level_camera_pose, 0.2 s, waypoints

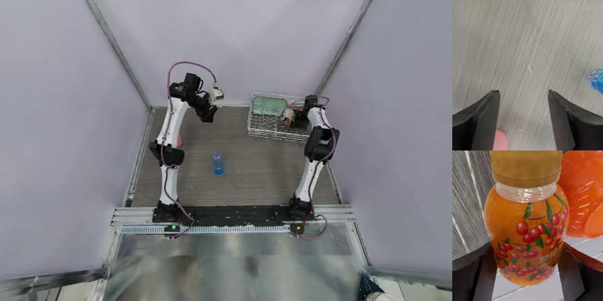R 444 879 699, -7 91 42, 17 -40 90, 56. L -94 684 598, 58 77 26, 38 2 -92, 50. Camera 958, -2 87 50, 100 2 0
R611720425493591542517460590056 L476671400558577526538502408050

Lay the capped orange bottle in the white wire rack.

R610724423492593537516465592015 L476670400558577527539503408050
